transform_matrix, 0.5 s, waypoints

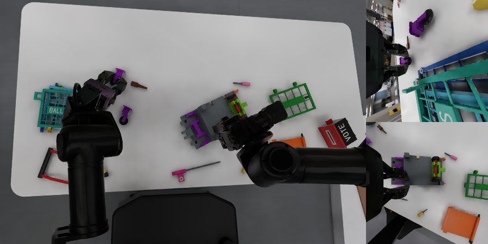R 381 -64 54, 4 -4 -100, -90 -44 -2, 16. L 578 248 12, 63 -35 -70, 48 88 -1, 21. Camera 300 194 843, 15 -18 -97, -3 -98 18
right matrix: 0.438 -0.898 0.041 0.381 -0.897 -0.440 -0.045 -0.064 0.058 -0.017 -0.998 0.054; gripper: 0.016
left matrix: -0.614 0.481 0.626 0.578 0.329 0.877 -0.351 0.248 -0.718 -0.009 -0.696 0.012; gripper: 0.021

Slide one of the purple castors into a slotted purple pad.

right matrix: 0.438 -0.898 0.042 0.381 -0.897 -0.440 -0.045 -0.064 0.058 -0.018 -0.998 0.054; gripper: 0.000
left matrix: -0.421 0.681 0.599 0.563 0.602 0.704 -0.377 0.231 -0.679 0.202 -0.706 0.081; gripper: 0.000
